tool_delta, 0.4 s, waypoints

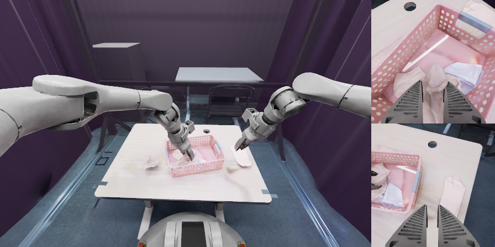R 268 517 560, -18 92 34, 94 6 33, 25. L 11 596 587, 24 93 26, 73 0 -68, 51. Base. Camera 641, 0 55 84, 100 0 0

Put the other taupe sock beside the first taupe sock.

R500477461508497481501 L504501495500500500450 B500500500
